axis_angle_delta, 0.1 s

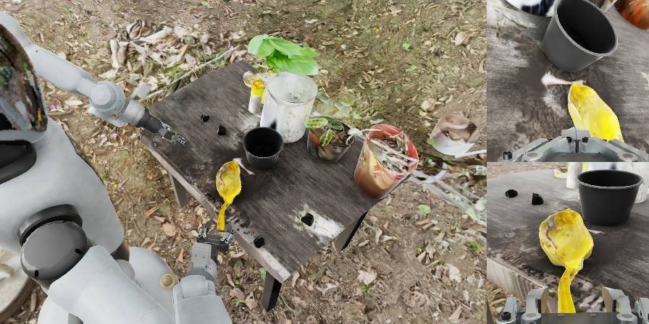R 350 -122 63, 65 61 -45, 69 -73 0, 56. L 398 128 145, 56 -45 -69, -9 -87 49, 0. Camera 118 -563 1048, 34 48 -81, 82 -58 0

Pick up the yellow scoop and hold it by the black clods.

right position: -0.2 0.6 -0.4; rotation: 0.04 0.00 1.00 0.5; gripper: 5.6
left position: -0.2 -0.8 -0.3; rotation: -0.46 0.89 -0.04 1.1
